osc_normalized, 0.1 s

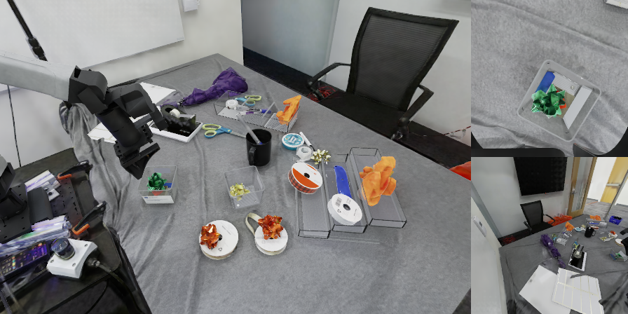R 319 -125 123, 24 -3 -97, -12 -99 0, 59. Camera 269 -727 623, 40 63 -67, 81 -58 -6

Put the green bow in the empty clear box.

[0.011, -0.006, -0.007, 0.012, 0.011, 0.010, -0.60]
